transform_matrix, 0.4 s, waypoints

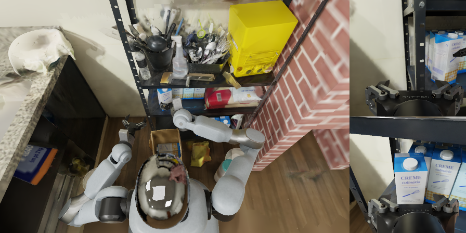R 633 16 547, 81 29 -51, 33 -94 0, 94. L 536 208 524, 96 -14 -26, -15 -99 -1, 102. Camera -103 -37 1483, 54 1 -84, -1 -100 -2
right matrix: 0.481 0.330 0.812 0.633 0.164 -0.944 0.287 0.016 0.861 -0.005 -0.508 0.547; gripper: 0.094
left matrix: 0.256 -0.146 0.956 0.536 -0.048 -0.989 -0.139 0.208 0.965 -0.010 -0.260 0.524; gripper: 0.102

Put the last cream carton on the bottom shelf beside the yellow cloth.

right matrix: 0.481 0.332 0.812 0.637 0.165 -0.943 0.288 0.018 0.861 -0.005 -0.508 0.550; gripper: 0.095
